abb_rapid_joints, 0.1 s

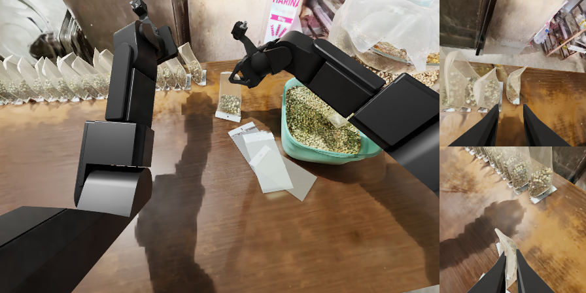R joints -50 22 54 -74 -59 17 53, 657 -19 135, 31 63 -72, 83 -54 -12, 10. L joints 36 -1 -4 76 24 15 -62, 745 162 157, 73 -24 -64, 5 -91 40, 29. Torso joints 69. Base. Camera 218 26 517, 50 -1 -87, -1 -100 1
T_ROB_R: MoveAbsJ [-50.3,21.8,54.3,-74.2,-58.6,17.5,53.4], vmax, fine, tool0;
T_ROB_R: g_MoveTo 9.8;
T_ROB_L: MoveAbsJ [36.2,-1.5,-4.0,76.2,23.8,15.0,-62.3], vmax, fine, tool0;
T_ROB_L: g_MoveTo 28.9;
Set_torso [68.8];
Set_base [0.0,0.0,0.0];

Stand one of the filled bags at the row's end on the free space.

T_ROB_R: g_MoveTo 5.8;
T_ROB_L: MoveAbsJ [36.2,-1.3,-4.1,76.2,23.0,16.8,-61.1], vmax, fine, tool0;
T_ROB_L: g_MoveTo 30.0;
Set_base [-0.2,-0.1,0.0];
